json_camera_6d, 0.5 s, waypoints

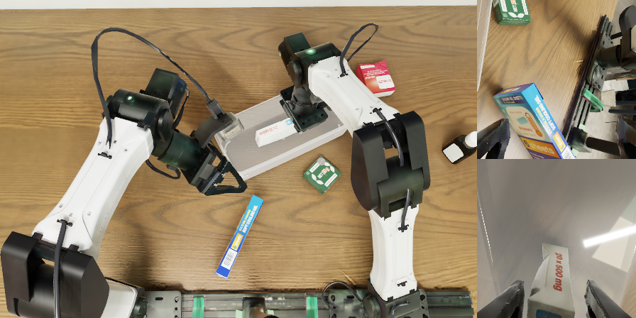R 140 -85 939, 0 35 94, 44 84 -32, 40. L -12 32 718, 75 40 52, 37 39 -84, 70. Camera 900, 0 -32 -95
{"right": {"position": [0.140, -0.085, 0.939], "rotation": [0.899, -0.410, 0.153, 0.438, 0.841, -0.317], "gripper": 0.040}, "left": {"position": [-0.012, 0.032, 0.718], "rotation": [0.545, -0.826, -0.145, 0.374, 0.393, -0.840], "gripper": 0.070}}

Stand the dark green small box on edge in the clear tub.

{"right": {"position": [0.148, -0.115, 0.822], "rotation": [0.835, -0.528, 0.156, 0.540, 0.841, -0.044], "gripper": 0.038}, "left": {"position": [-0.012, 0.032, 0.718], "rotation": [0.545, -0.826, -0.145, 0.374, 0.393, -0.840], "gripper": 0.070}}
